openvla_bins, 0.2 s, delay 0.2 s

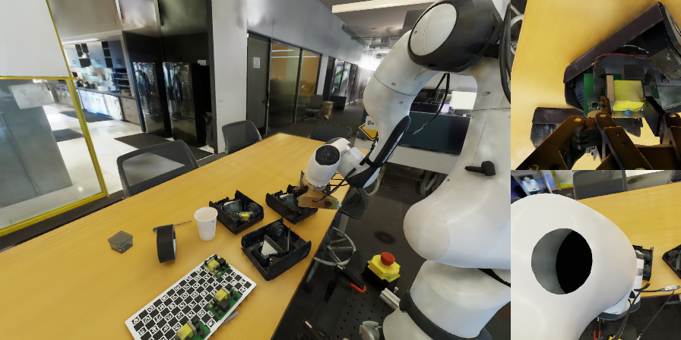R 223 126 906, 3 51 86, -99 -8 8, 35. Camera 603, 4 -91 -42

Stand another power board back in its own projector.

128 130 129 128 128 128 0
